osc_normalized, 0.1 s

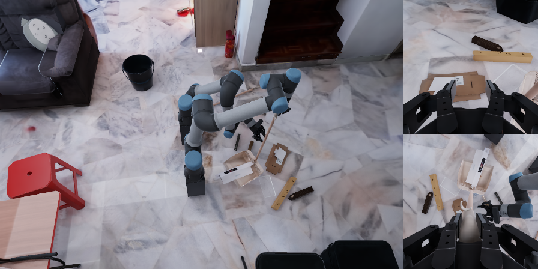R 516 -161 826, -5 -3 -100, -56 83 0, 22. L 586 -32 305, 58 -55 -61, -69 -73 0, 45. Camera -50 -978 1971, 8 53 -84, 99 -14 0

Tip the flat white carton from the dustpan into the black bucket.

[0.000, 0.000, 0.000, 0.000, 0.000, 0.000, 1.00, -0.094, -0.058, 0.072, -0.041, -0.037, -0.041, -0.07]
